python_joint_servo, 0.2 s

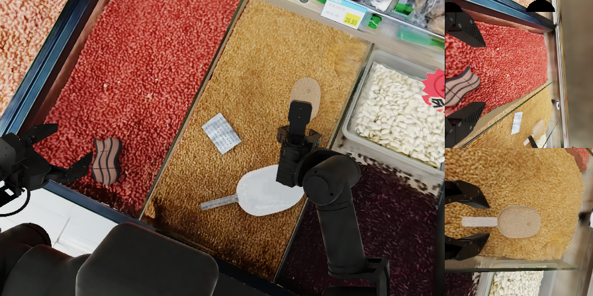R joints -25 -29 27 -106 -82 65 -61, 517 -158 25, 56 1 -83, 17 -98 11, 56. L joints 60 10 49 -154 29 37 -33, 272 345 130, 79 -22 -57, -28 -96 -2, 108. Camera 134 -78 1083, 24 9 -97, 36 -93 0
right.servo_j([-0.431, -0.502, 0.477, -1.847, -1.426, 1.131, -1.059])
right.gripper.move(0.056)
left.servo_j([1.056, 0.173, 0.860, -2.683, 0.498, 0.640, -0.577])
left.gripper.move(0.108)

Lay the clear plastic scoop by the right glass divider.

right.servo_j([-0.428, -0.507, 0.496, -1.824, -1.387, 1.112, -1.021])
